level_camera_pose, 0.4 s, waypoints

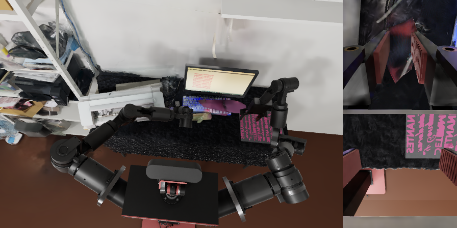R 489 1138 565, -1 100 2, 100 1 -9, 86. L 35 1298 715, -19 86 48, 98 14 16, 24. Camera 1352, 1 89 46, 100 -2 0
R622785391499600502600501491086 L509825429481586548598514516024

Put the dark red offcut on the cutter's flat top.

L498791434499586552597513479020
